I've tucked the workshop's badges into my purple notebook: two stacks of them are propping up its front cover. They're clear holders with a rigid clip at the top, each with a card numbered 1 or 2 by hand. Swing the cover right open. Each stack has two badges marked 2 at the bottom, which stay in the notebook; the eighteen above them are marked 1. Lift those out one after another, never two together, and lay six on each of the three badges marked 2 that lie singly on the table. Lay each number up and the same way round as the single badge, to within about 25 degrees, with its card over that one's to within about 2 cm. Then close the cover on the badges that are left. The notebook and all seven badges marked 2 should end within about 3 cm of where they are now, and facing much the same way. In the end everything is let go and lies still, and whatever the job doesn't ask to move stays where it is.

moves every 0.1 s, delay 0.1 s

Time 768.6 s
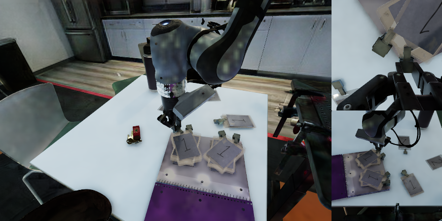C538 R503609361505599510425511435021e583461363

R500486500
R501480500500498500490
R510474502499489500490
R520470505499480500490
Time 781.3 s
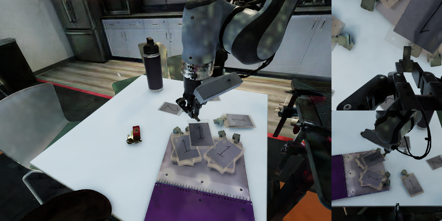C538 R522598366499599513421507439021e596445361

R540498510499433500490
R539497510499433501490
R537496509499432502490
R535499509499436502490
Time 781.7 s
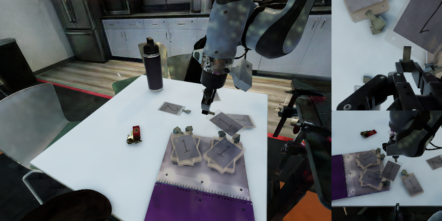C538 R534598371492599509477507403021e603442368

R534501509500440502490
R529511507500451502490
R525519505499461502490
R516526501498474502490
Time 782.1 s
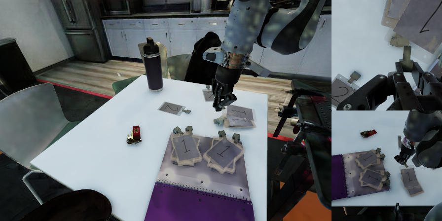C538 R545600376489599505529508405021e608443375

R509532499498484502490
R502531498498491502490
R495529498498495502490
R490523497498498502490
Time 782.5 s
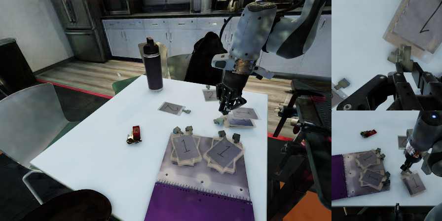C538 R550606376488599503540507409021e606446377

R488518498
R490512499
R491509499
R493506499
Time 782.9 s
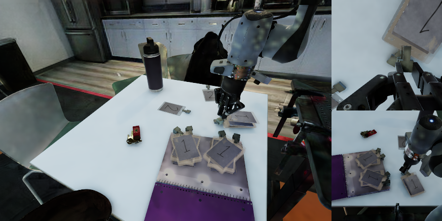C538 R549610376488599503541507409021e602450378

R493505498
R494505498
R494505498
R495505498
